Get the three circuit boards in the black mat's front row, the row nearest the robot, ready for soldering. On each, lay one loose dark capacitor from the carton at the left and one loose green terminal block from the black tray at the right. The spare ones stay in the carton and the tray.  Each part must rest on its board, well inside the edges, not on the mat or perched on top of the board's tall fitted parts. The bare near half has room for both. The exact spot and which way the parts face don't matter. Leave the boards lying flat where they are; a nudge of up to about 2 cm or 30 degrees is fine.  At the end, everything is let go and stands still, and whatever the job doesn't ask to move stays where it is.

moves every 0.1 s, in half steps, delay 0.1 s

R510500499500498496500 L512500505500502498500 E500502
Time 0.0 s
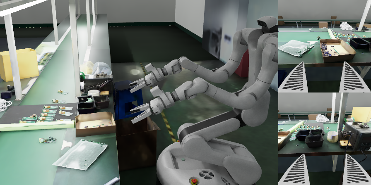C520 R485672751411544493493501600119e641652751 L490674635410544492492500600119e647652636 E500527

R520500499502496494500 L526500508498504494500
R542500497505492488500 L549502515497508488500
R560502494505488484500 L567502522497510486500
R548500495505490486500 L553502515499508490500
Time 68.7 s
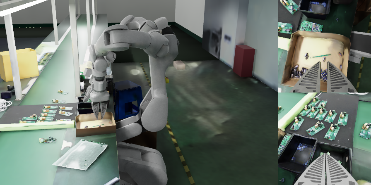C520 R409686724455584471454506588000e490580813 L444683649493599515594501535019e478546581 E500527

L502528500
L500522500
L500518502
L498516500
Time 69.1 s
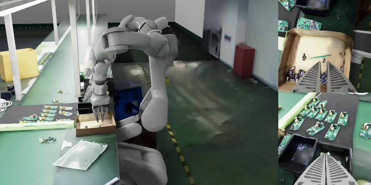C520 R409686724455584471454506588000e490580813 L444688650494599515594501535019e475549582 E500527

L498514500
L498514500
L498514500
L500510500
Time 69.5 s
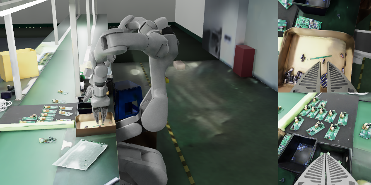C520 R409686724455584471454506588000e490580813 L444691650494599515594501535019e474550582 E500527

L500504500
hold
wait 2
R498508498500500498490
R496516496
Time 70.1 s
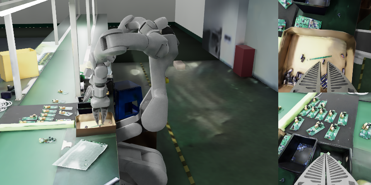C520 R409686724455584471454506588000e490580813 L444692650494599515594501535019e473550583 E500527

R494522494
R494526492
R494526492
R496524492
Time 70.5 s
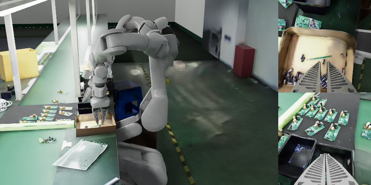C520 R407689722455584471454506588000e486579811 L444692650494599515594501535019e473550583 E500527

R496518494
R498514496
R500508496
R500504496
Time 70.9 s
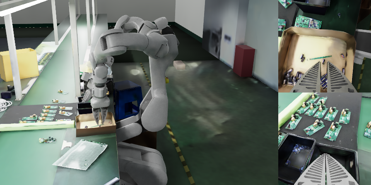C520 R406692722455585471454506588000e483579810 L444692650494599515594501535019e473550583 E500527

R498502504
R495502512
R493502522
R490500529
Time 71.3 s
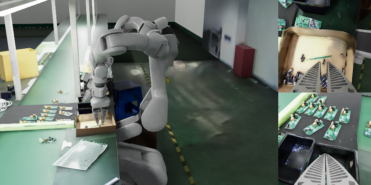C520 R406693723456585471454507589000e483580810 L444692650494599515594501535019e473550583 E500527

R490498527
R491498521
R495498512
R498498506
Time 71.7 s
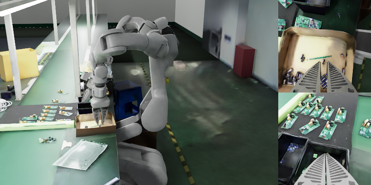C520 R405693727456585471454507589000e486580812 L444692650494599515594501535019e473550583 E500527

R498486502
R500474502
R504456502502500496520
R506446504502504492520
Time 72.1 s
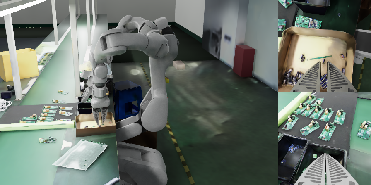C520 R405690727456585471454507589002e487579812 L444692650494599515594501535019e473550583 E500527

R502452506509508484515
R504466506515512477500
R507478510520512473500
R513484513520512471500
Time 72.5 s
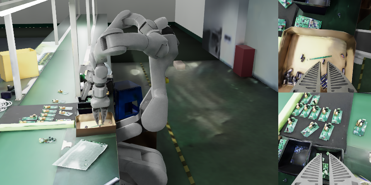C520 R406681728467592479462508592018e480570808 L444692650494599515594501535019e473550583 E500527

R513488515518512473500
R511486513517510475500
R507490510513506483500
R504496508509504488500
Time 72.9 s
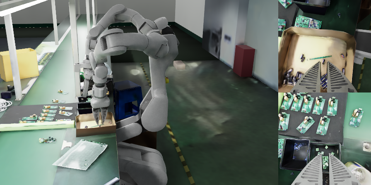C520 R409678729483598491472504596018e468560798 L444692650494599515594501535019e473550583 E500527

R504500504504502494500
hold
R504502502
R504502502
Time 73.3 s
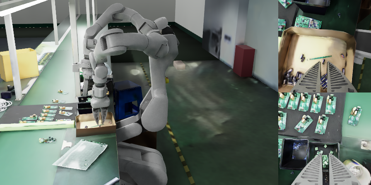C520 R409677730486599493474503597018e465558795 L444692650494599515594501535019e473550583 E500527

R504502502
hold
hold
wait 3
R494500498502504500511
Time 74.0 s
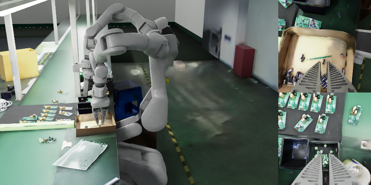C520 R409677730487599494474503596018e465559795 L444692650494599515594501535019e473550583 E500527

R488500493504508500511
R480514491504510502506
R475530489504512502500
R482538493502508500494
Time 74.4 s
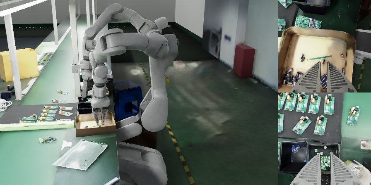C520 R407679729486599497479500598028e462559792 L444692650494599515594501535019e473550583 E500527

R490536497502502500494
R494530498
R494524498
R494520498
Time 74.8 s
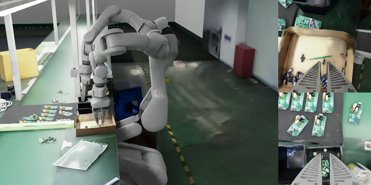C520 R406685728486599498481499598022e459562790 L444692650494599515594501535019e473550583 E500527

R494514498
R492512498
R492512498
R492514498
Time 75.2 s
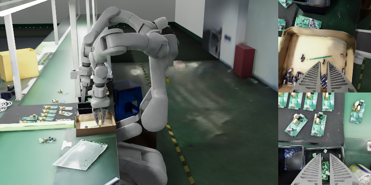C520 R405688728486599498481499598022e458563789 L444692650494599515594501535019e473550583 E500527

R492514498
R494508498
R494502498
R494500498
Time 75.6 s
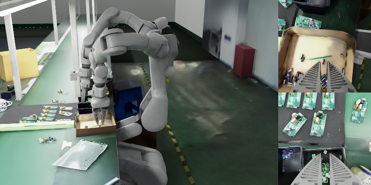C520 R405690728486599498481499598022e458564789 L444692650494599515594501535019e473550583 E500527

R494500498
R494500498
R494500498
R496500500
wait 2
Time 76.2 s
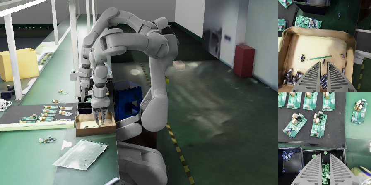C520 R405690728486599498481499598022e457564789 L444692650494599515594501535019e473550583 E500527

hold
R496506500498500502500 L498506500498500500500
R494510502 L498512500
R500516502 L500516502
R500518502 L500516504
R500514502 L498512502
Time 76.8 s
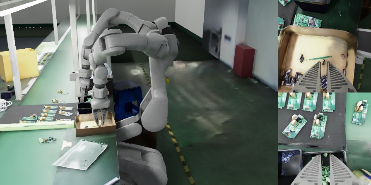C520 R403692728485599497481500598022e457565789 L444694650494599514594501535019e471551584 E500527

R500512502 L498510502
R500508502 L498508500
R502506502 L498506500
R502504500500500500495 L496504500498500500495
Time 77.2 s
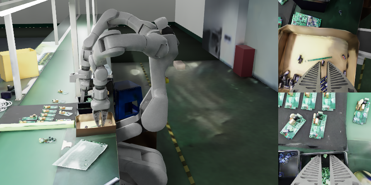C520 R403694728485599497481500598022e457566789 L444696651494599514594500535019e470552585 E500527

R502504500500500500495 L496502500498500500495
R502502502500500500493 L498500500500500500493
R504502502500500500493 L500500500500500500494
R502502500500500500494 L500500500500500500495
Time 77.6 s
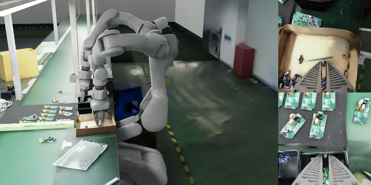C520 R403694728484599497481500598014e457567789 L443696651494599513594501535012e470552585 E500527

R502500500500500500495 L500500500500500500495
R502500500500500500495 L500500500500500500495
R502500500502500500495 L500500500500500500495
R502500502502500500507 L500500500500500500495
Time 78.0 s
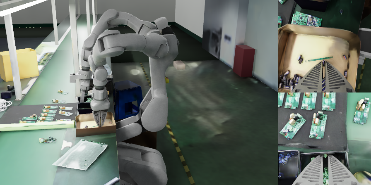C520 R403694728484599497481500598013e457567789 L444696651494599513594501535007e470552585 E500527

L500500500500500500495
R500484502 L500484500500500500507
R500468502 L500468500
R500436500 L500438500
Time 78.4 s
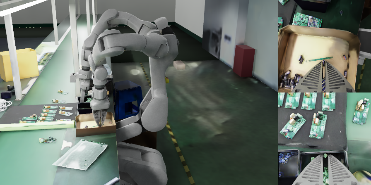C520 R403693728484599498481499598013e457565789 L443694651494599514593501536007e471551585 E500527

R498414500 L500416498
R494420498 L496426498
R494440498 L496444498
R498468498 L500472498
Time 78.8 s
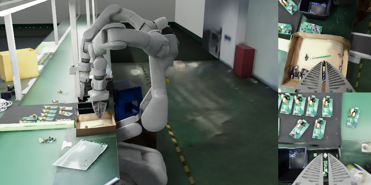C520 R403680728485599498481499598013e460560790 L443681651494599514593500536007e476544584 E500527

R498486498 L500488496
R500494498 L504498498
R500496498
R500496498
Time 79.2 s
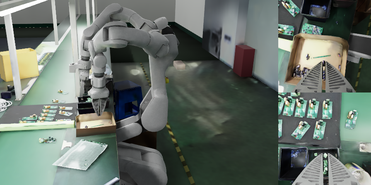C520 R403677728484599498481499598013e461558790 L443679651494599514593501536007e477542584 E500527

hold
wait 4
R494500498500496500500
R490500495500492500500
R477500491498480500500
